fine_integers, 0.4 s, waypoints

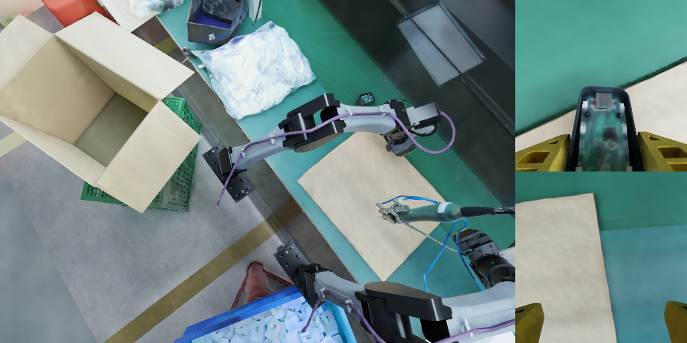R 388 -379 193, 44 6 -90, -5 -99 -9, 75. L 520 -66 64, 40 -36 -84, -32 -92 24, 38. Camera -19 10 857, 12 16 -98, 80 -59 0
38787,-37935,19255,-29845,1124,-6929,7477,52014,-6641,6364,27215,-3792,6630,3838

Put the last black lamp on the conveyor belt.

46131,-35494,8794,-29356,2833,-7692,7430,57925,1082,4076,28274,509,7157,3278
